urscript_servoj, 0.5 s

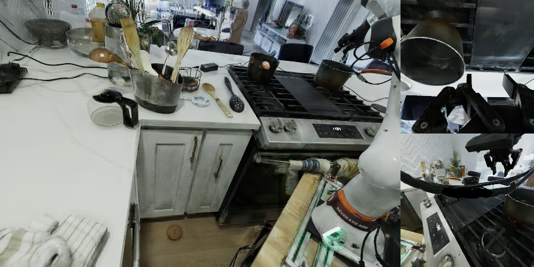R joints -32 30 -52 -76 47 114 -52, 327 -704 257, 39 -29 -87, 61 79 1, 50. Camera 214 620 451, 43 -65 -63, -74 -65 16
servoj([-0.5633, 0.5256, -0.9087, -1.3260, 0.8181, 1.9955, -0.8993])
rq_move(103)

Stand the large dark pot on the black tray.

servoj([-0.7121, 0.6703, -0.8493, -1.1173, 0.8718, 1.9257, -0.8924])
